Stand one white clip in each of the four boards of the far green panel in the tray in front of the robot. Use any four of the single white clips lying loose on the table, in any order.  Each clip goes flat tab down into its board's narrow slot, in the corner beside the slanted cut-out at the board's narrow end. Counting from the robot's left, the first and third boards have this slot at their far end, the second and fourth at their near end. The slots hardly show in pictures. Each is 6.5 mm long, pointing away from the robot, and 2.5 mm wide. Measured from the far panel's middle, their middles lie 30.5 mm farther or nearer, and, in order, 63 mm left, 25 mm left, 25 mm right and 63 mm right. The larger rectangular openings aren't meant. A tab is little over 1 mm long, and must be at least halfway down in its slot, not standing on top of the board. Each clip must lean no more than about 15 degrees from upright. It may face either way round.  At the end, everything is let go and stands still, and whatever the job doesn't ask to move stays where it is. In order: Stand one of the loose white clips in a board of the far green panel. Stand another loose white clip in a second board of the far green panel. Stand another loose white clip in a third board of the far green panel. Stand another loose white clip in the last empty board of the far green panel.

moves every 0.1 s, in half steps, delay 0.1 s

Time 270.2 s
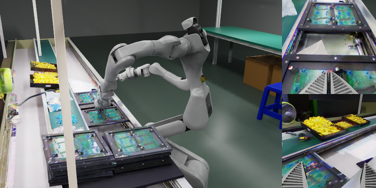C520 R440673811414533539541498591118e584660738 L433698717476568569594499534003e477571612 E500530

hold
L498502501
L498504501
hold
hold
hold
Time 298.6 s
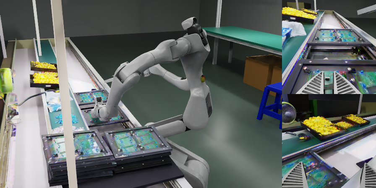C520 R440673811414533539541498591118e584660738 L426698714471543586595499532017e480593609 E500530

L490490502464500490500
L490490502464500490500
L492492501465500488500
L495494504465502488500
L496496506464502490500
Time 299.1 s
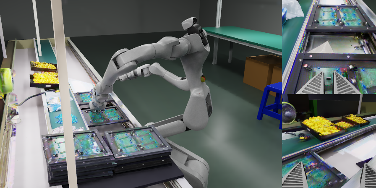C520 R440673811414533539541498591118e584660738 L425699714478570567595499533017e478574611 E500530

L496494506464502490500
L498496507464502490500
L495498504464502490500
L497500503463502489500
L499502503463502489500
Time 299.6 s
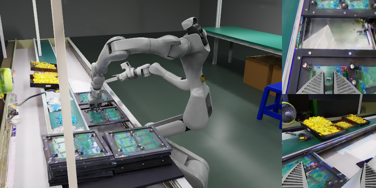C520 R440673811414533539541498591118e584660738 L425699714486590542594499533017e473562629 E500530

L500502504463502489500
L501502504463502489500
L501502504478502494500
L506504504492502497500
L506506500
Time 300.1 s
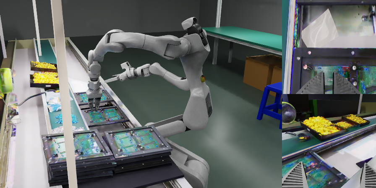C520 R440673812414533539541498591118e584660738 L424698715492597522595500532017e472559650 E500530

L504504499
L503504497
L503504497
L501502497
hold
hold
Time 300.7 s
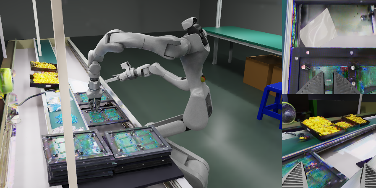C520 R440673812414533539541498591118e584660738 L425699715493597522595499532017e472559651 E500530

hold
L500502500
L500504500498502501500
L501506502498504501500
L500506504
L499502503
hold
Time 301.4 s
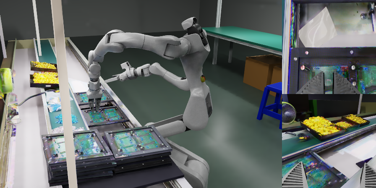C520 R440673812414533539541498591118e584660738 L425700715493598521595500530017e472559652 E500530

L499500503500502500483
L499500503500502500483
L499500503502500499494
L501500502502500499494
L500500500500500500494
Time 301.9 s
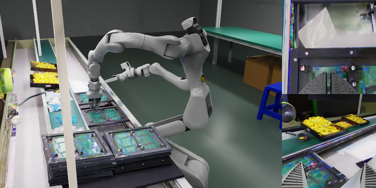C520 R440673812414533539541498591118e584660738 L425700716494598521595500530007e472559652 E500530

hold
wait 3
L499490498500498500494
L499480496500494500494
L494478490505494502494
L490480487512498504494
